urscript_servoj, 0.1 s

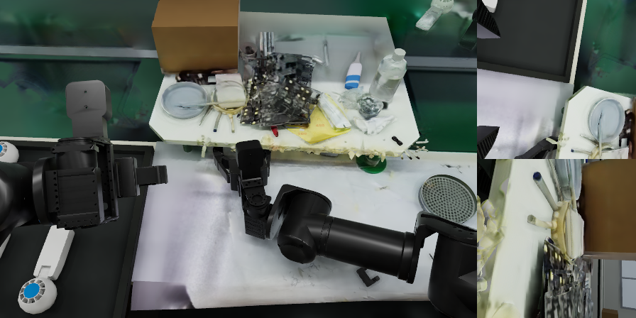R joints -39 -23 65 -76 -54 -5 -55, 642 -137 24, 95 -18 -24, -18 -98 1, 78. L joints -74 42 -61 -103 140 52 80, 518 112 191, 50 -13 -86, -25 -97 0, 94. Camera 153 51 743, 51 -20 -84, -36 -93 0
servoj([-0.6794, -0.4004, 1.1358, -1.3259, -0.9404, -0.0950, -0.9549]) # right
rq_move(44) # right
servoj([-1.2844, 0.7414, -1.0674, -1.8025, 2.4392, 0.9024, 1.3978]) # left
rq_move(0) # left

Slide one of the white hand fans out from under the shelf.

servoj([-0.6846, -0.3908, 1.1338, -1.3100, -0.9420, -0.0974, -0.9454]) # right
rq_move(43) # right
servoj([-1.3324, 0.7372, -1.1249, -1.7817, 2.4611, 0.8851, 1.3759]) # left
